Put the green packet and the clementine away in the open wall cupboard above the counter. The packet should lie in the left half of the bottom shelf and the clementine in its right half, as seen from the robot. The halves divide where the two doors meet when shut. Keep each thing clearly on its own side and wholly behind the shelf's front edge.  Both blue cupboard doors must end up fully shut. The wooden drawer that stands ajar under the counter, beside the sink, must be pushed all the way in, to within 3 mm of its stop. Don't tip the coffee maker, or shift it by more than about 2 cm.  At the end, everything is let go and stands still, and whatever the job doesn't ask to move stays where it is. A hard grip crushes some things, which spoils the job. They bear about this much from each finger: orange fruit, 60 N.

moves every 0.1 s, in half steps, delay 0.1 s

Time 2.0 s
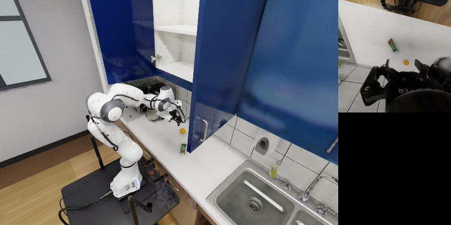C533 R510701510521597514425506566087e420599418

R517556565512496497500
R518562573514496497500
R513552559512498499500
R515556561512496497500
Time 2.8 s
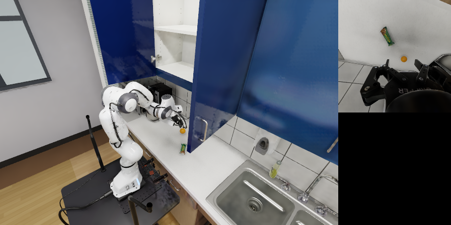C533 R515718525525594525422504563087e434598434

R522554571512498497500
R528560580514498495500
R523550567512500497500
R524556569510500497500
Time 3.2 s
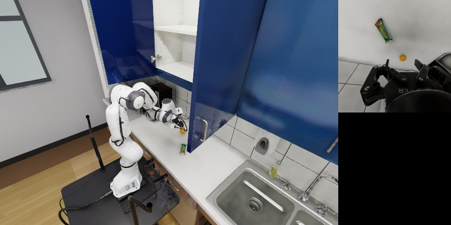C533 R517724532527592530421503561087e441600442

R526556573512500497500
R530562582512498495500
R527552567510498495500
R528556572510500495500
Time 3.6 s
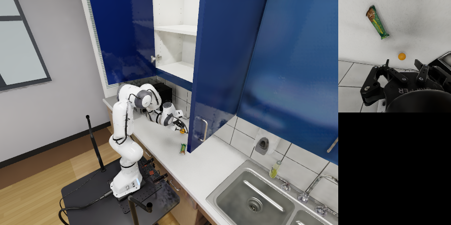C533 R520734541528589535420501560087e450605453

R532558574512500493500
R534560576512498493500
R531552564510498493500
R531550558508498494500
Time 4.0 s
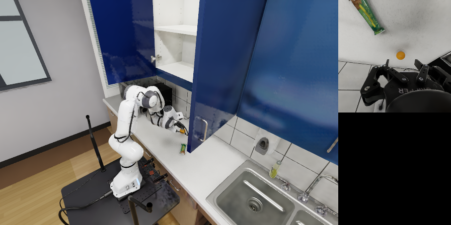C533 R522742550530586540420500560087e457611462

R529540554508500494500
R527534550508500494500
R524528545506500494500
R520524539506500494500
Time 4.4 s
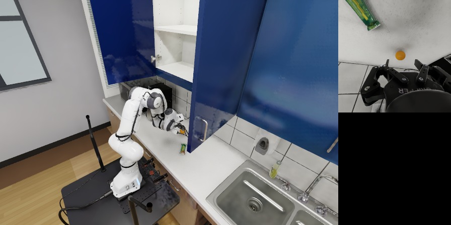C533 R524748555532585543419500559087e461616469

R518518533504500496500
R517514529504500496500
R517512527504500496500
R517510525504500496500
